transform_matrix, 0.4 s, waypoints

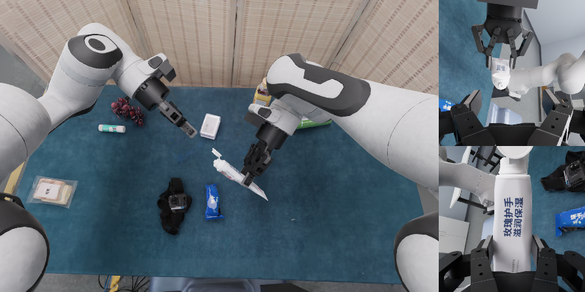R 407 -84 216, -70 55 -45, 58 8 -81, 42. L 506 49 308, -64 -68 -37, -45 -7 89, 70. Camera 228 -5 880, 38 -2 -92, -6 -100 0
right matrix: 0.411 0.580 -0.704 0.407 0.833 0.075 0.548 -0.084 0.371 -0.811 -0.452 0.216; gripper: 0.042
left matrix: 0.628 -0.450 -0.635 0.506 -0.734 -0.069 -0.676 0.049 0.260 0.890 -0.374 0.308; gripper: 0.070

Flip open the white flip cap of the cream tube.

right matrix: 0.516 0.599 -0.612 0.398 0.848 -0.256 0.464 -0.092 0.121 -0.759 -0.640 0.189; gripper: 0.002
left matrix: 0.623 -0.443 -0.645 0.519 -0.736 -0.051 -0.676 0.053 0.267 0.895 -0.357 0.302
